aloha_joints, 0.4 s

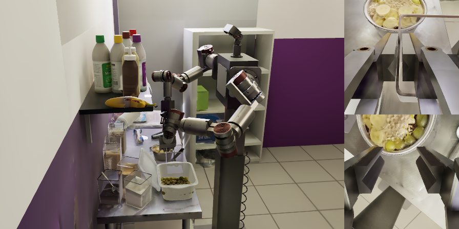R joints 165 -103 -112 -48 36 103 16, 357 39 134, 3 32 -95, 58 -78 -24, 37. L joints 43 37 -34 -85 -115 56 66, 385 241 126, -2 -77 -64, -100 0 3, 5. Camera 515 1775 891, -10 -93 -34, -99 11 0
[0.749, 0.649, -0.597, -1.491, -2.011, 0.969, 1.144, 0.06, 2.888, -1.797, -1.958, -0.843, 0.634, 1.795, 0.284, 0.45]

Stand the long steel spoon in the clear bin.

[0.758, 0.650, -0.598, -1.491, -2.014, 0.962, 1.148, 0.00, 2.890, -2.001, -1.473, -0.602, -0.122, 1.869, 0.368, 0.49]
